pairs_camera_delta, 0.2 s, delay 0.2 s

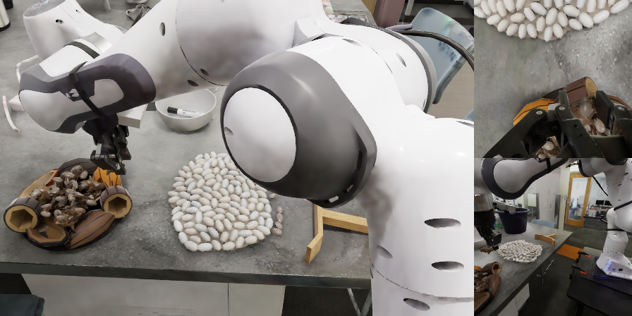R -232 10 855, 13 67 73, -8 74 -67, 36. Camera 717, 1 -76 -65

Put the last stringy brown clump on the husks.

position x=-68 y=+6 z=+40 rotation rx=-6.4 ry=-19.2 rz=-5.3 grip=+1
